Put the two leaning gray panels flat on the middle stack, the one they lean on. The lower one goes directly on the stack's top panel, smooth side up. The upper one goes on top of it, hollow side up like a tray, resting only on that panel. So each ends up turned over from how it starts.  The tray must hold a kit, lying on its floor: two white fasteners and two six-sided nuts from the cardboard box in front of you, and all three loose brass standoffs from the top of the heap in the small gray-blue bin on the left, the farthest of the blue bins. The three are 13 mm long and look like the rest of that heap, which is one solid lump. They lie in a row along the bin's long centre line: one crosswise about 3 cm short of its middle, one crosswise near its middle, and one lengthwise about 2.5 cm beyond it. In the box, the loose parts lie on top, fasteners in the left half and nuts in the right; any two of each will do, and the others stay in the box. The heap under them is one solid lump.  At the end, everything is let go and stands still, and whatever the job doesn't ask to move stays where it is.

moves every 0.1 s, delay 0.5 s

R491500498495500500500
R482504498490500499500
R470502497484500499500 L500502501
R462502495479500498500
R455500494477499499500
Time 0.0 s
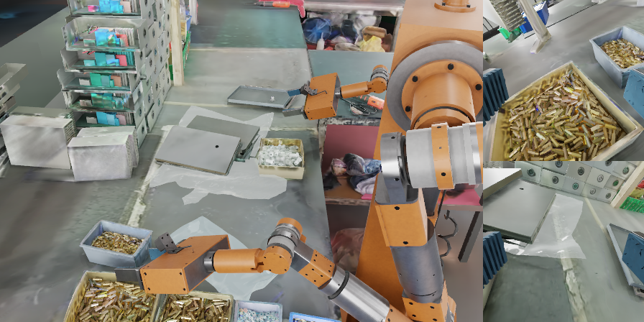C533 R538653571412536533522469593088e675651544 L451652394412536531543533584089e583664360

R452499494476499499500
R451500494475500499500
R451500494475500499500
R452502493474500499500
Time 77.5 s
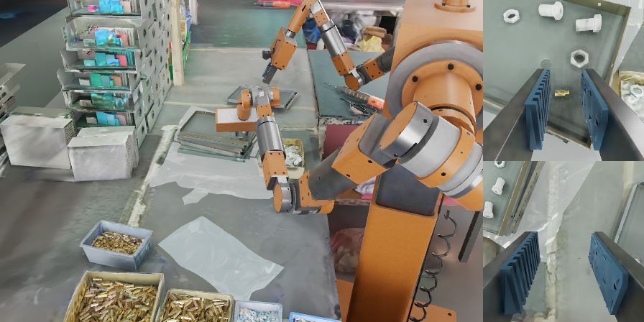C533 R522643596457590500501500600037e598639589 L501663545495572569600500507022e525634421

L462489450494487495500
L463492450494485494500
L464496449493483493500
L465498449492482493500
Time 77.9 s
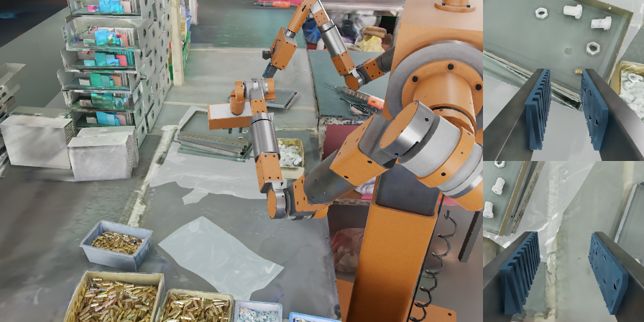C533 R522643596457590500501500600037e598639589 L490656529491576564598495519022e520635416

L466502448491482492500
L467504448491481492500
L467506447491480492500
L467507447491479491500
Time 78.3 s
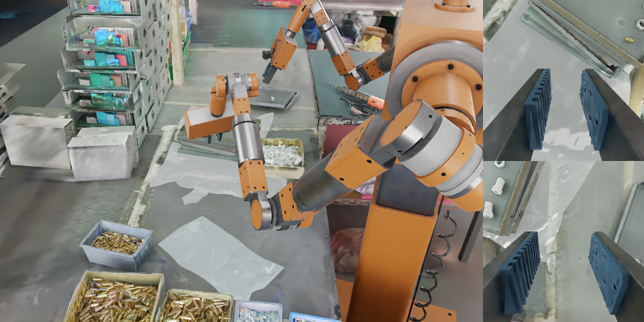C533 R522643596457590500501500600037e598639589 L476654508486584553590489542022e513635410

L467507448491479491500
L467506448491480492500
L467506447491480492500
L467506447490479492500e485488495
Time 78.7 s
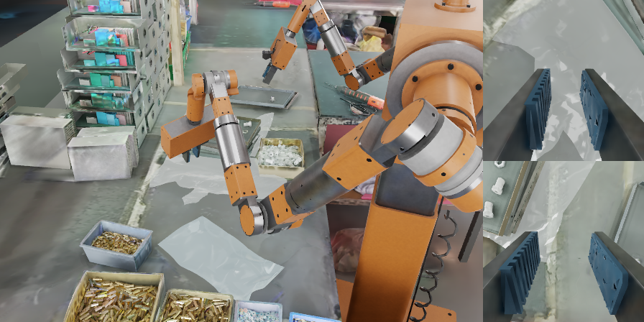C533 R522643596457590500501500600037e598639589 L464656488484591538575486564022e509634406

L468506447490479491500e484485495
L469506448491480491500
L470511452492482493500
L473515457493484494500
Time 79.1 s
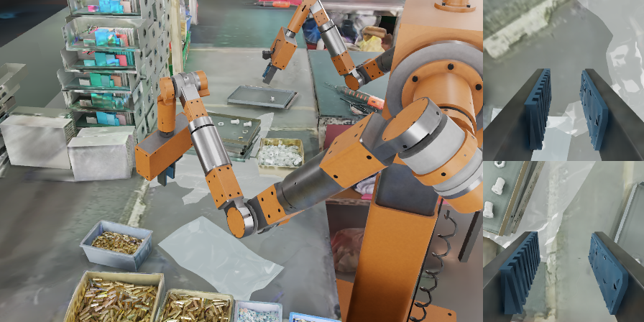C533 R522643596457590500501500600037e598639589 L448659463488598518547490588022e502630402

L482522471496491496500
L489528484498497498500
L495522492
L498516495
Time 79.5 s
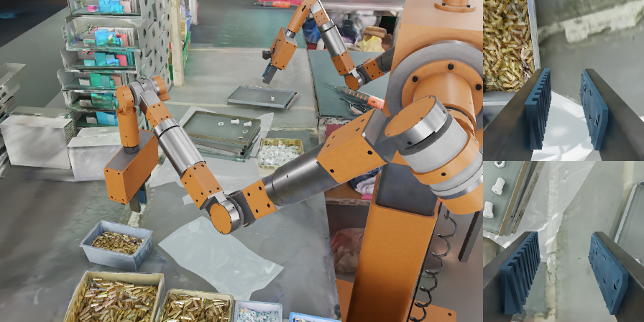C533 R522643596457590500501500600037e598639589 L435664442497600503519498598022e495625398

L499508497
L500502499
hold
hold
